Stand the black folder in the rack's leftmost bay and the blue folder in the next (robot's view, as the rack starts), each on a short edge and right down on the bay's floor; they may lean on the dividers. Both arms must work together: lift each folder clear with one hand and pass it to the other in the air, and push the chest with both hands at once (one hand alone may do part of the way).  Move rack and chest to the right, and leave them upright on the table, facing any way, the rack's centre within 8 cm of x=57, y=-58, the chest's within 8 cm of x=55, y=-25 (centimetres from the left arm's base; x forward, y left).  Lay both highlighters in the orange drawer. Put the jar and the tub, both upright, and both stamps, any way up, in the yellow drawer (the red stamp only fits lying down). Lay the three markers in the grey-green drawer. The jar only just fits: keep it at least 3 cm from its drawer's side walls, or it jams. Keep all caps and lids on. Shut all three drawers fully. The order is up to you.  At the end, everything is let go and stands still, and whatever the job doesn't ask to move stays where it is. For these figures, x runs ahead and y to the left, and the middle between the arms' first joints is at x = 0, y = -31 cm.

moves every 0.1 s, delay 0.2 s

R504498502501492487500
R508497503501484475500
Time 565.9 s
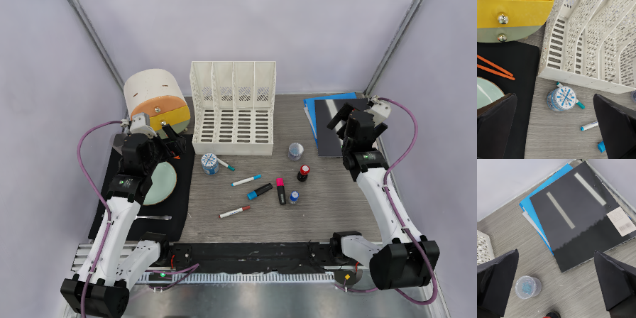C560 R587676388537533587585525454089 L438676373509538592593464506089

R516504501499480464500
R522503500499479457500
R523505500499478454500
R523508501498477452500
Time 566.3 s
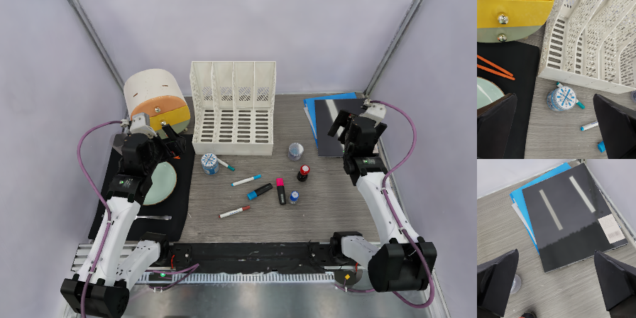C560 R590681387532532589593506464089 L438676373509538592593464506089

R524511502497476451500
R523513503496476451500
R522509503497475450500
R521507503498474450500
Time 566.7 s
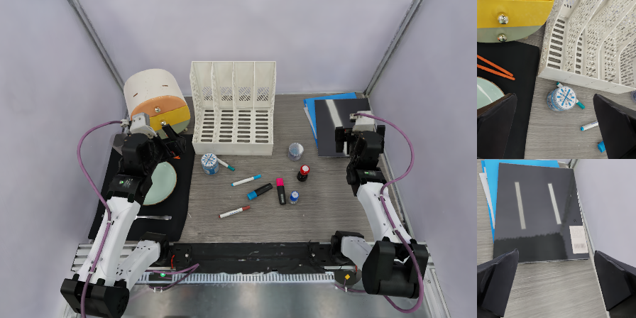C560 R599691384526529592593466484089 L438676373509538592593464506089

R521507502499474450500
R520508502499474449500
R519507502499474449500
R518505502499474448500
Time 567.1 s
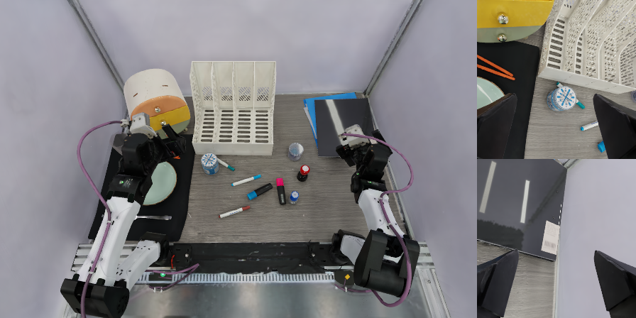C560 R607699382518529594571430507089 L438676373509538592593464506089

R521504502500476450500
R523505501501478451500
R520515505500484461500
R516524508499488469500
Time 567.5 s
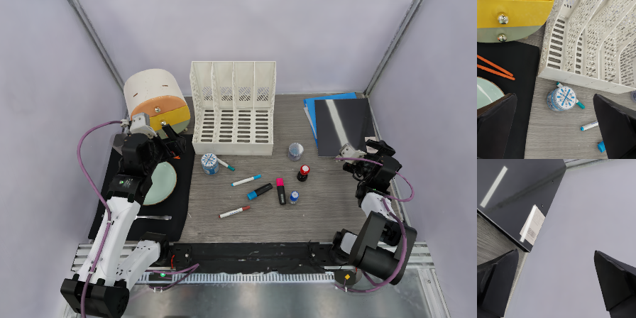C560 R615707380511530595534409525089 L438676373509538592593464506089

R508520514502492479500
R506513515505494486500
R505505515508496490500
R503503514508497492500
